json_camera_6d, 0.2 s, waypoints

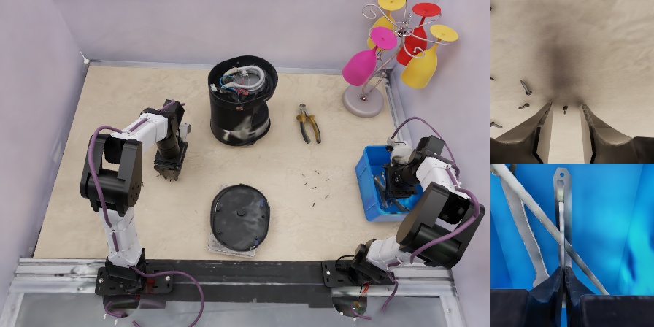R 433 98 1010, -6 22 97, 100 -1 6, 3. L -229 35 1035, -4 45 89, 99 15 -3, 26. Camera 956, 5 -46 -88
{"right": {"position": [0.433, 0.098, 1.010], "rotation": [-0.020, -0.975, 0.223, 0.998, -0.007, 0.062], "gripper": 0.003}, "left": {"position": [-0.229, 0.035, 1.035], "rotation": [0.146, -0.880, 0.453, 0.988, 0.148, -0.032], "gripper": 0.026}}

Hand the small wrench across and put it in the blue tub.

{"right": {"position": [0.433, 0.098, 1.010], "rotation": [-0.020, -0.975, 0.223, 0.998, -0.007, 0.062], "gripper": 0.016}, "left": {"position": [-0.231, 0.040, 1.035], "rotation": [0.146, -0.870, 0.470, 0.988, 0.151, -0.026], "gripper": 0.000}}
